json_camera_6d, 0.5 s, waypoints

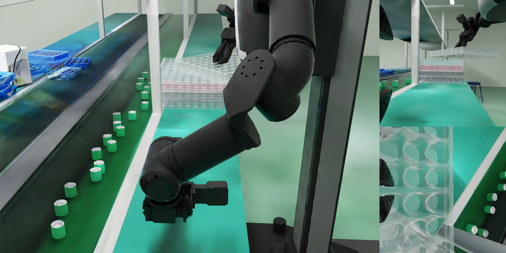R 111 -251 1631, -47 88 -5, -61 -29 73, 11. L -29 70 1042, 9 -38 92, 0 93 38, 65. Camera 582, 0 -93 -38
{"right": {"position": [0.111, -0.251, 1.631], "rotation": [-0.632, -0.378, -0.677, -0.612, -0.291, 0.735], "gripper": 0.011}, "left": {"position": [-0.029, 0.070, 1.042], "rotation": [0.996, 0.033, -0.081, 0.000, 0.925, 0.379], "gripper": 0.065}}

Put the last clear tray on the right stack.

{"right": {"position": [0.061, -0.297, 1.737], "rotation": [-0.794, -0.538, -0.283, -0.072, -0.379, 0.922], "gripper": 0.000}, "left": {"position": [-0.030, 0.070, 1.043], "rotation": [0.996, 0.033, -0.081, 0.000, 0.925, 0.381], "gripper": 0.066}}
